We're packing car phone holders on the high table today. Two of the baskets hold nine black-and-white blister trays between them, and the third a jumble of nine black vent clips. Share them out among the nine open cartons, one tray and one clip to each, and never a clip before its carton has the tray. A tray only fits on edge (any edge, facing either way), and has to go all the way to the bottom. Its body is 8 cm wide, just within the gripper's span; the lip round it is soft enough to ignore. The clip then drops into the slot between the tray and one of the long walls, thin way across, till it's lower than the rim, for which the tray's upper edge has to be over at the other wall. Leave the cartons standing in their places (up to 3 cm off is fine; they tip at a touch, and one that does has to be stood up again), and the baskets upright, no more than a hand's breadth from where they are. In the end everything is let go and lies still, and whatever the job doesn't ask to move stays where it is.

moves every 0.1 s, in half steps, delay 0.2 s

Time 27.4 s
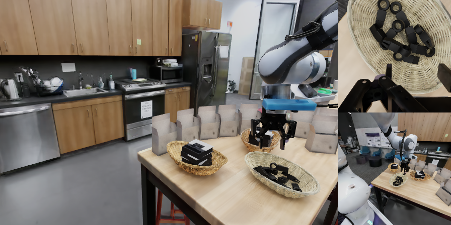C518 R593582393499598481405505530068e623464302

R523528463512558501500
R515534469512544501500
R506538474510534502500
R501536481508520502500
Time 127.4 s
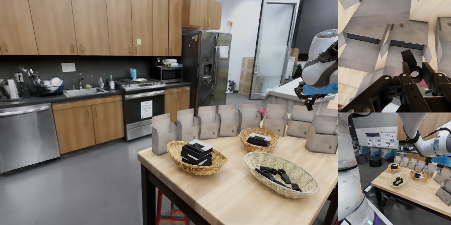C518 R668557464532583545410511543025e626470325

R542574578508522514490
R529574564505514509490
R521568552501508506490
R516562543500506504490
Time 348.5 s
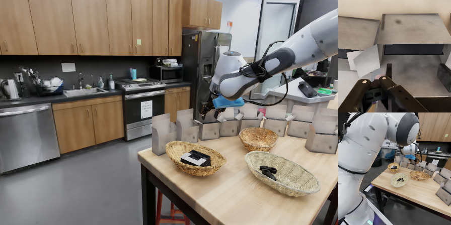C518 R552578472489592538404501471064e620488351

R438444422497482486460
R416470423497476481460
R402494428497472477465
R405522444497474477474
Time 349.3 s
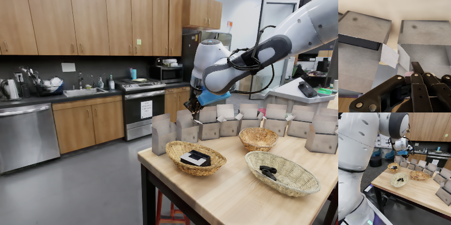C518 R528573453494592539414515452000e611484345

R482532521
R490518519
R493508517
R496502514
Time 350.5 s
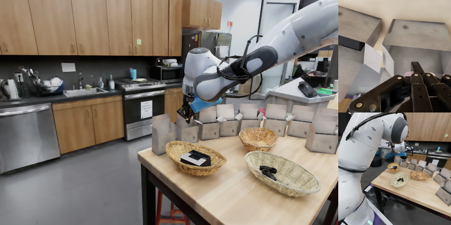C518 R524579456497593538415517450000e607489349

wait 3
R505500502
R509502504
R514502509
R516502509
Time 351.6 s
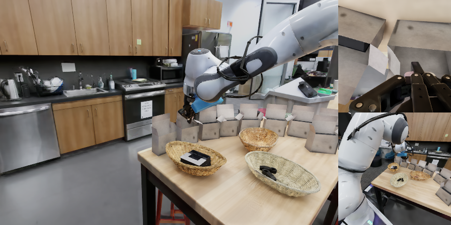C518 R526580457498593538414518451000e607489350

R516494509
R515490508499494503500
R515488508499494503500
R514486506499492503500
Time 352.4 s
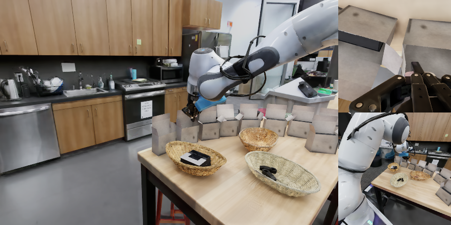C518 R531579461499592538414519452000e608489350

R510486497497494504500
R506488494497492504500
R502490492497492504500
R501490488497492504500
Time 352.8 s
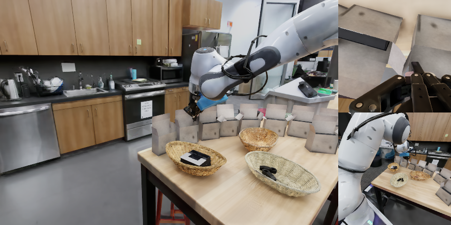C518 R532578462499592539414519452000e609489350

R501492488497494504500
R501492488497494504500
R502492490497494504500
R502496490
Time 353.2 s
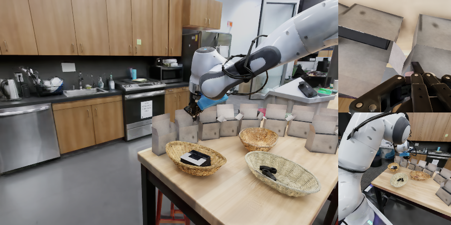C518 R532578462498592538415519451000e609489350

R502500492
R501502493
R500502496
hold
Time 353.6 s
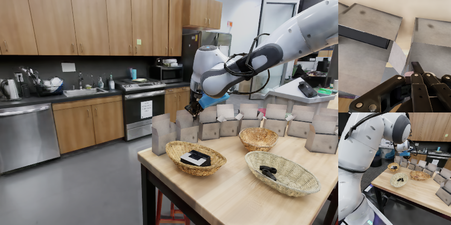C518 R533577461496593538415517449000e610488350

hold
hold
hold
R499492498
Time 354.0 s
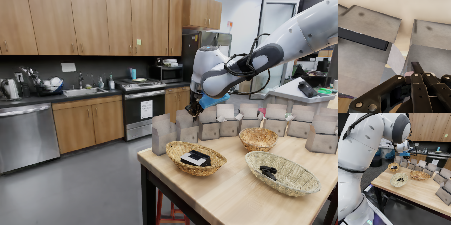C518 R532577460496593537416517449000e610487349

R498486492
R497474481501492493540
R496466471501486488540
R498458454498474479540
R499454439498468471540
R502456428496456463540
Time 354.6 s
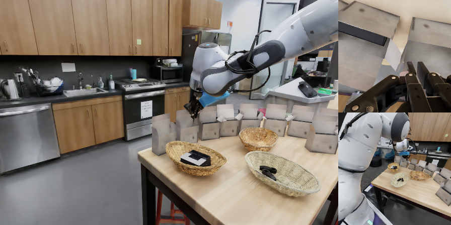C518 R531573458496592538420520444021e610485347

R504462423495450457540
R506476422493444454540
R507486424492442452539
R506500426492440452530
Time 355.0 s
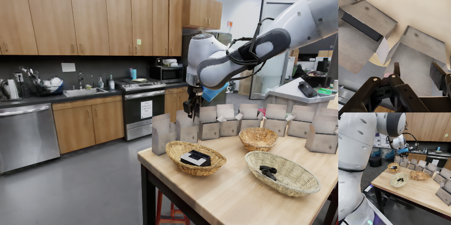C518 R529567447504593536441531426057e609481341

R506508431492440452521
R505514434492440452512
R503518437492440452500
R501518438491438450500
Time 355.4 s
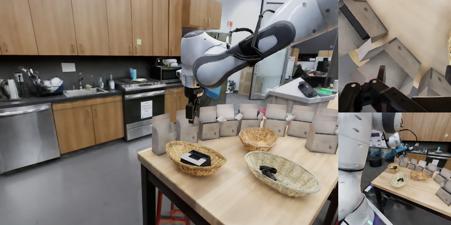C518 R528569434513594533475535410088e608478337

R499518439490438451500
R497516440488438452500
R497516443489440454500e474500489
R496516446487440455500e473504492
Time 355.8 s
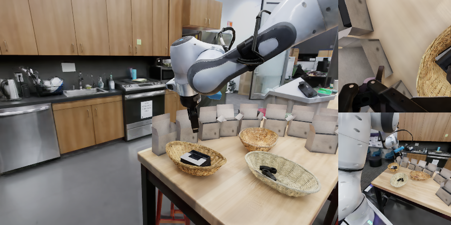C518 R527574421524592531517527405088e605478335

R496518446484440454500
R497520447483440455500
R493524449483442455500
R492532455483446459500
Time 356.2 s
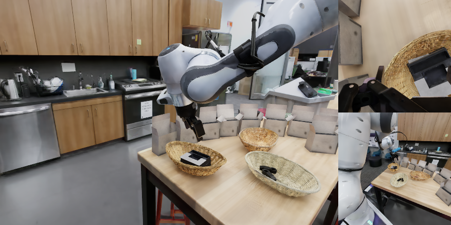C518 R527579409534589530550509414088e602478334

R487540459483450464500
R486540474485460472500
R487538484488468477500
R487530498494480485500
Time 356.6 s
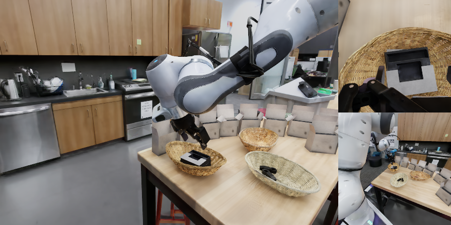C518 R527584401541586530568492428088e600479335

R488522507499488489500
R487510514502494492500
R488502516504496495500
R487496518505498497500
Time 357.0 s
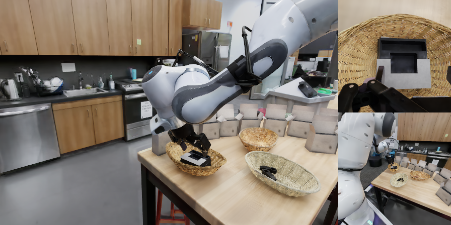C518 R527589398544585529573485434088e598481337

R485494519505498497500
R485494519505498497500
R485494519505498497500
R486496516
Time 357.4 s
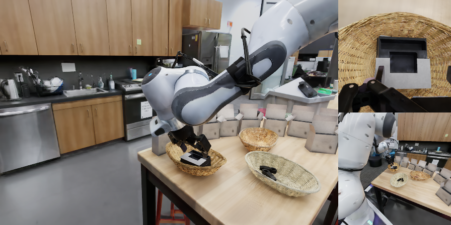C518 R527589399544585530574485434088e598482337

R488498511
R492500506
R495500503
hold
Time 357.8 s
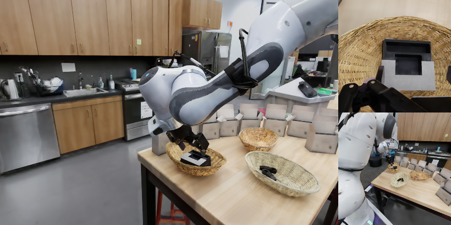C518 R525588400545584531574485435088e597483338

hold
hold
hold
hold
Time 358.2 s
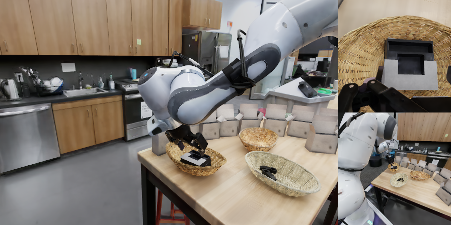C518 R525588401545584531574485435088e597483339

hold
hold
hold
hold
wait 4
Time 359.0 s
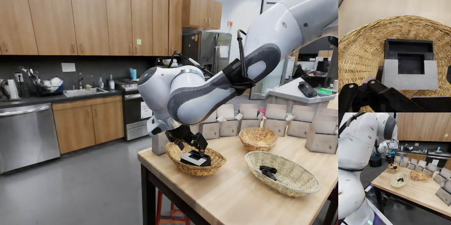C518 R525588400545584531574485434088e596483339

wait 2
R492510498
R483516498
R478522498
R483528498
R487532500
R491532505
R494528506
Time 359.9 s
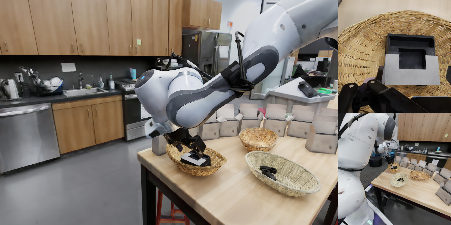C518 R523590399545583532574485435088e595484339

R496524502
R499518498
R503516494
R502514495
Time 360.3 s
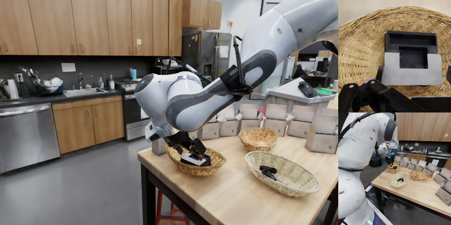C518 R524592399546583532574485434088e595485340

R501512497
R500508500
R498508501
R498508501
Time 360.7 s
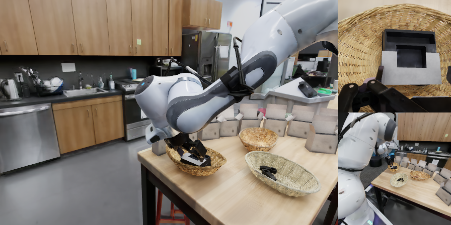C518 R524593398546583531573484434088e595485340

R498506501
R496506502
R496504502
hold
hold
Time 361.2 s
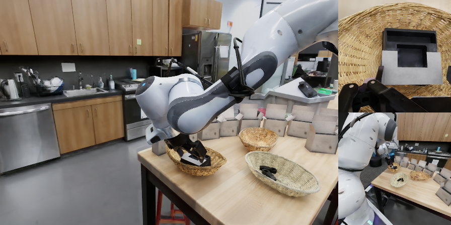C518 R524594398545584531574485434088e595485340

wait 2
R500506500
R500512500
R500514500
R498516501505502504500
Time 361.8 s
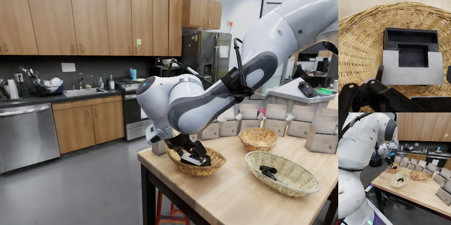C518 R524594398545584531574485434088e595485340

R498516501507502510500
R498514501511502512500
R503510501512500514500
R505502502514500513500
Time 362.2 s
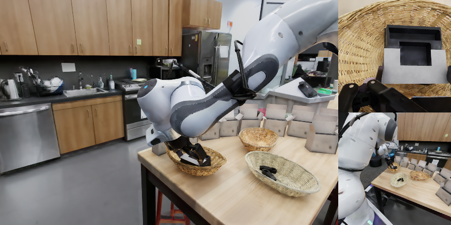C518 R523597398541585533574490434088e596485340

R507498501513500511500
R506492499511500508500
R506490499506500503500
R506490499
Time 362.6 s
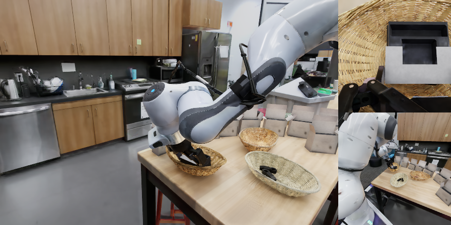C518 R523599399536585538575498434088e597483339

R504490500
R504492500
R503492501
R503494501
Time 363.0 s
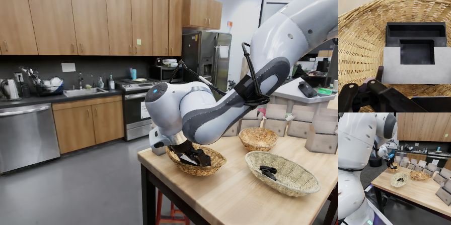C518 R523598398535585539575499434088e598482338

hold
hold
hold
hold
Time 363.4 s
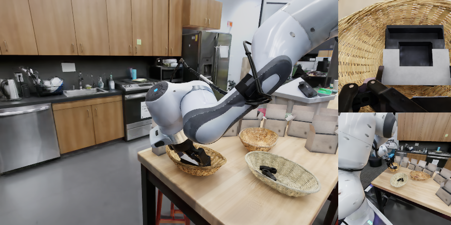C518 R524597399535585539575500434088e598482338

hold
R497502499500502500474
R499502498500502500474
R499502498500500500477
R500502500500500500486
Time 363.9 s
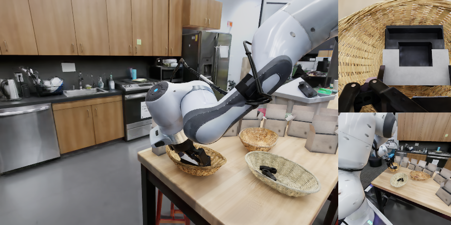C518 R524597399535585540574500433076e598482337

R500504500500500500489
R500504500500500500489
R500504500500500500489
R500504500
R500504500
R500504500
R500504500
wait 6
R500492500
R500482500
R501460502
R501436502
R501416506503506505490
R502402508505508509490
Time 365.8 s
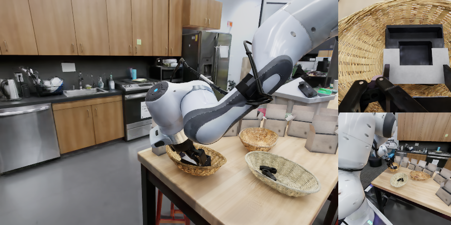C518 R524596399535585540574501433073e599481336

R503404514508514516490
R503414519512520523490
R506426524516526530490
R511438524521530534490
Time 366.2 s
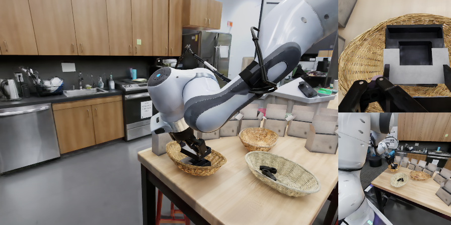C518 R523585402531585542570510429073e601477331

R512444523522532536490
R514446522520534537490
R516446521519534540490
R515446524519536540490
